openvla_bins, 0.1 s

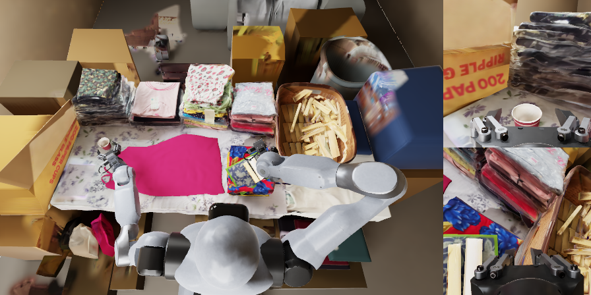R 220 13 1195, 17 -18 97, 82 -52 -24, 26. L -645 -10 1392, -60 -50 63, 79 -53 32, 84. Camera 1323, 2 -50 -86

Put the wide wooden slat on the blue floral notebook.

150 117 131 129 127 136 100 128 128 128 128 128 128 238
